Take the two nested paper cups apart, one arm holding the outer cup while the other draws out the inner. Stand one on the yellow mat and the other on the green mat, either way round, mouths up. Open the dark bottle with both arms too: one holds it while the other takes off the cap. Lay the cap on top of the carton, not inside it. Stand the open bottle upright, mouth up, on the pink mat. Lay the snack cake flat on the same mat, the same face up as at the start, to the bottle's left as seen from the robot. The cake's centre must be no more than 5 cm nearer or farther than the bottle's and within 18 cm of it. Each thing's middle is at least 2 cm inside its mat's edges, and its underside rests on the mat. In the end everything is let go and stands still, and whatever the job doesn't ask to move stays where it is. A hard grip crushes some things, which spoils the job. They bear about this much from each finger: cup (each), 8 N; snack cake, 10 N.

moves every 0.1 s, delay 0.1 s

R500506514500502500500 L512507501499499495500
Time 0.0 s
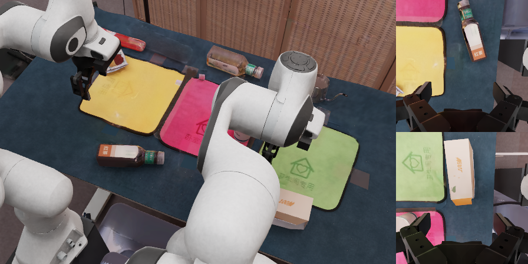C558 R546737384498600496460495409085e501649279 L431734436498600498464497407085e388649327

R499512527500505500500 L524514502498498491500
R498519540500507500500 L535521503497497487500
R496519537499507501500 L530522502497498489500
R495522541498507502500 L532525502496498488500
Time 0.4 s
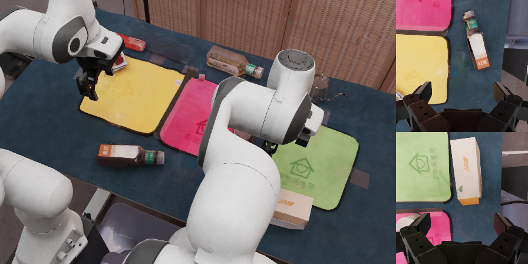C558 R547739391500600498456498410085e503647284 L438737436508600498466501406085e388648330

R495522544498508502500 L535525502495498487500
R495523549499509502500 L539526503495497485500
R494519541499508502500 L531522502496499488500
R494520542499508502500 L531524503497499488500
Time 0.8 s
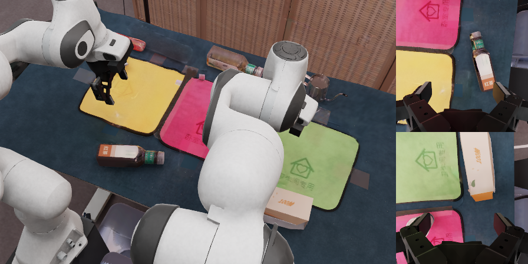C558 R547745402501600498450499413085e507643296 L448742437521598495470502405085e388646336

R494521544499509502500 L533524503497499487500
R494522548500509502500 L538526503496498485500
R494519540499508502500 L529523502497499488500
R494521541499508502500 L530524502497499489500
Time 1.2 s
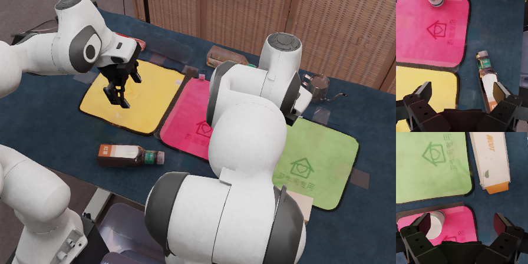C558 R546749413501600499444499417085e512641308 L458748438534594493473503404085e389644343

R495523543500509502500 L532525503497499488500
R495524547500509502500 L537526503497498486500
R496521538499507502500 L529523503497499489500
R495525538499508501500 L529525503497499489500
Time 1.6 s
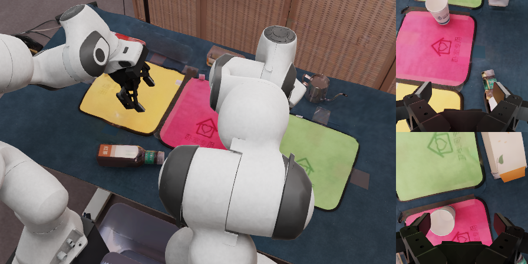C558 R545754424500600499439499421085e516642319 L468753439547588492476504403085e391642351

R494529539499509501500 L531525504497498488500
R492533541500509500500 L536525506497498487500
R493528534499507499500 L529522507498499491500
R492532531499507499500 L531523509498499491500
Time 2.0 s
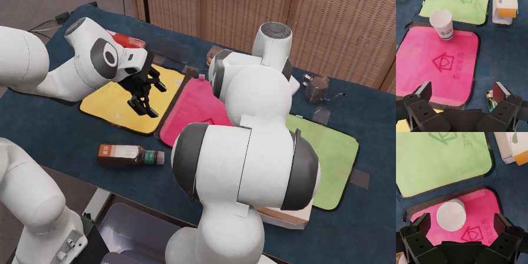C558 R542762434498600500432499427085e520644331 L478759439560580490479503402085e396641360

R491535530499507498500 L534523510498498489500
R490540531500508498500 L538526510498498487500
R492534525499506498500 L530524509499499491500
R495524517499504499500 L532526508498499490500
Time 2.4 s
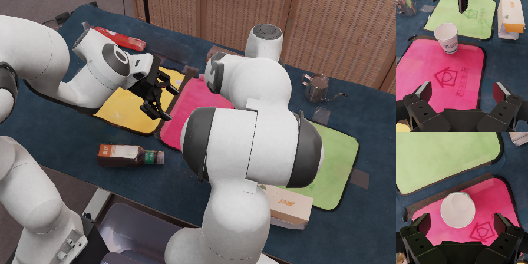C558 R539770441499600501428500431085e523646339 L486764440568572491483504402085e403642368

R499513511 L537525509498498487500
R501505507 L541525509498498485500
R502502505 L543529509497498485500
R502502503 L544531509497498485500
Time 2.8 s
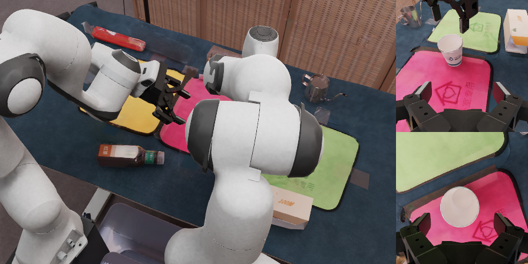C558 R539773443498600500427499432085e524648343 L497769441579561492487504401085e413644377

R501503502 L544532510497498485500
R501504502 L543536509498497485500
R500504502 L540538508498497485500
R500504502 L536537507498498485500
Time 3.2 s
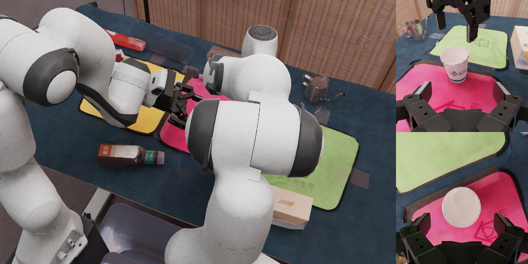C558 R539773443500600500426500433085e524648343 L509777442588547493491502400085e425650386

R500502502 L525529506499499490500
L518527508499498491500
L514522508500498491500
L512519507500498491500
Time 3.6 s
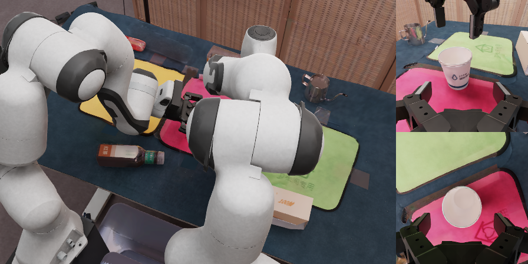C558 R539774444500600500426500433085e524649344 L515785443592538493492500400085e434657394

L510519505500498492500
L509518505500498493500
L508516504500498494500
L507514504500498494500
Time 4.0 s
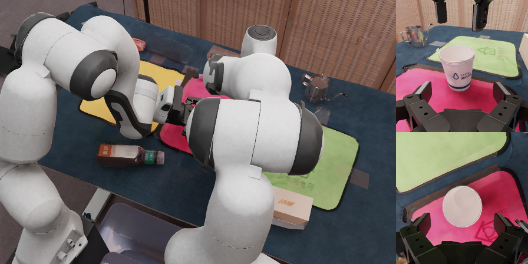C558 R539774444500600500426500433085e524649344 L517789443595532494493499400085e437662398

L507512504501498494500
L507512505501498494500
L506511504501498495500
L505509504501499496500
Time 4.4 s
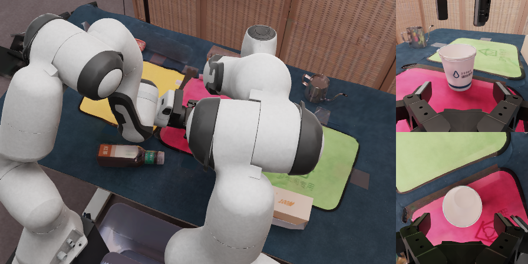C558 R539774444500600500426500433085e524649344 L518791443596528495495499400085e439665401

L504507504
L503504504
L502503504
L502503503
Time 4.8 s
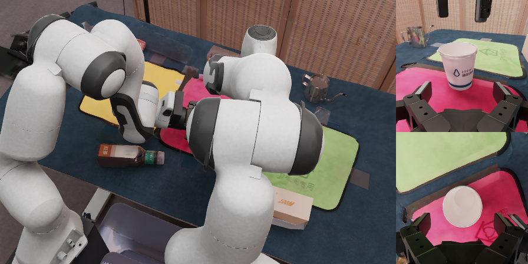C558 R539774444500600500426500433085e524649344 L519792443596527494494499400085e440666402

L502503503
L502503503
L501503502
L501502501
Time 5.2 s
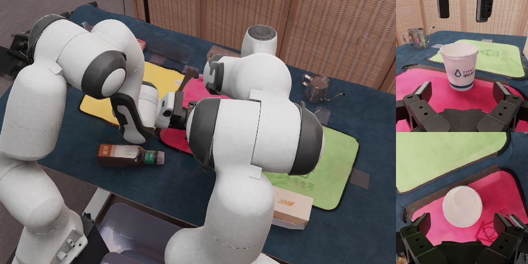C558 R539774444500600500426500433085e524649344 L519793444597526495495500400085e440667403

hold
hold
hold
hold
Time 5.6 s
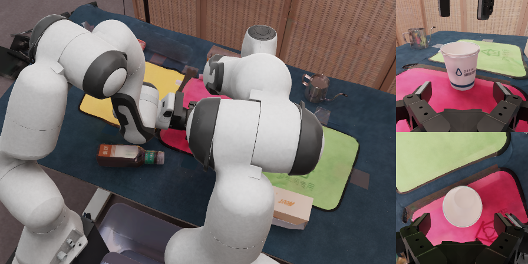C558 R539774444500600500426500433085e524649344 L519793444597525495495500400085e441668404

hold
R500506502500501500500 L511503499
R499511505 L523508499
R499517508500503500500 L533511498
R499523512500504500500 L539515498
R499524512 L540515497
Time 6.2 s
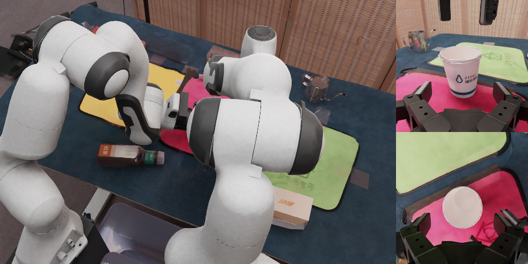C558 R539775444500600499425500434085e525649345 L526794444597523496496500400085e443669404

R498522512 L537512498500501503500
R498516511 L527509498500501503500
R499513510 L523507499499500503500
R499510510 L519506500499500503500
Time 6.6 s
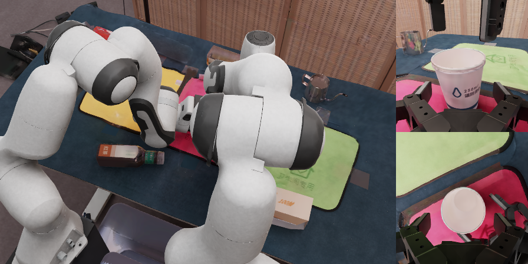C558 R539780444500600499424499435085e526651348 L536795443597523496495501400085e447673404

R499510509 L517505500499500503500
R499510509 L516505500499500503500
R499510509 L514505499498500504500
R499512509 L512505499498500504500
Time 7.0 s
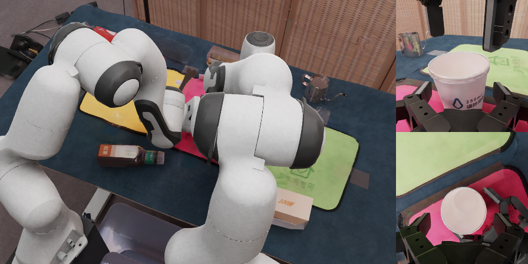C558 R539781444500600499424499435085e526651349 L540795444597523496495502400085e448674404

R499514509 L511505499498500503500
R499513509 L508504499497500503500
R499511508 L508505499497500503500
R499509508 L509505499497499503500
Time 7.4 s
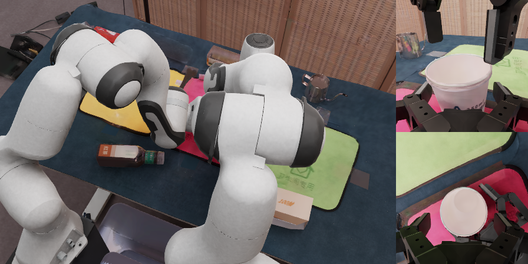C558 R539782445500600499424499435085e526652349 L542795444597523496495502400085e449675404

R499507508 L508505499497499503500
R500507509 L507505498498500503500
R500507508 L505505498498500503500
R500506508 L503504499498500504500
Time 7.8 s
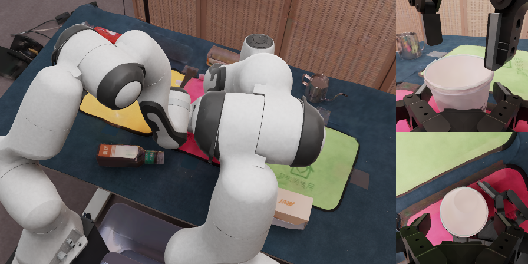C558 R539783445500600500424500435085e526652350 L544796443597523496495502400085e449675404

R500505506 L503504499498500504500
R501503503 L503504499498500503500
L503502498498500502500
L501501499
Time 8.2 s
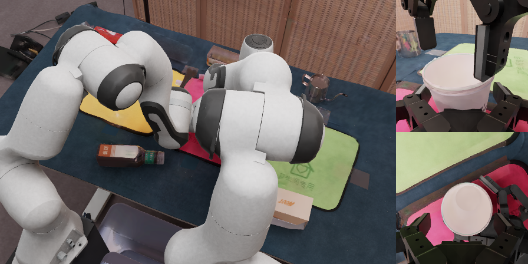C558 R539785447500600500424500435085e527653352 L545796443597525495495501400085e450675403

R500498499
R500498499 L498501502
R499498499 L498500502
R500498498
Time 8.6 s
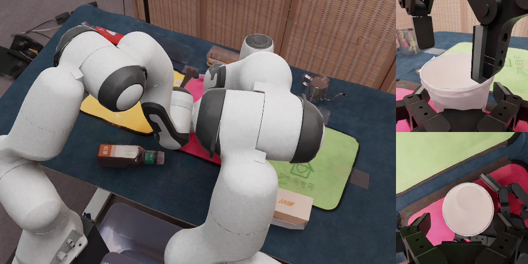C558 R539785447500600500424500435085e527653352 L544797443596526496496500400085e450675403

R500498498
R500498498
R500498498
R500498498
R500500496500497500500 L500500499500500500481
R499502493500495500500 L500500499500500500481
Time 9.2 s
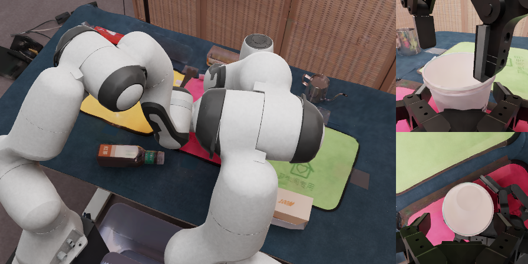C558 R539785447500600500424500435085e527653352 L544797443596526496496500400083e450675403

R499503491500493500500 L500500500500500500483
R499505489500491500500
R499504490500492501500
R499502492500494501500
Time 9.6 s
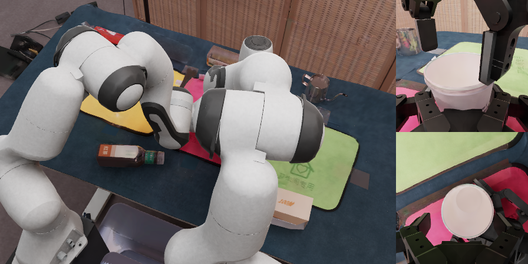C558 R539786446501600499427500432085e527653352 L544797443596526496496500400066e450675403

R499500494501496501500
R500499495501497501500
R500499495501497501500
R500499495500497501500
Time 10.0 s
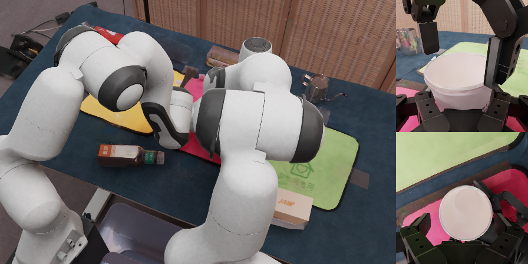C558 R539786445501600499428500431085e527653352 L544797443596526496496500400066e450675403

R500498495
R500498497
R499499498
hold
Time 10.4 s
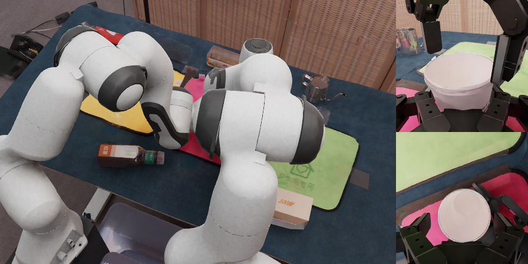C558 R539786444501600499429500429085e527653351 L544797443596526496496500400066e450675403

R498500500
R498500501
R498500501
hold
